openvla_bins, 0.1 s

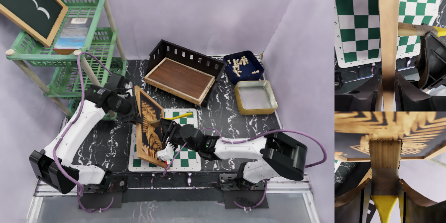R -15 55 891, -79 -21 57, -44 -45 -78, 37. L -117 36 833, 38 22 90, 90 -30 -31, 15. Camera 948, -2 -50 -86

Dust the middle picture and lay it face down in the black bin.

132 134 135 127 127 129 0 129 128 128 128 128 128 0
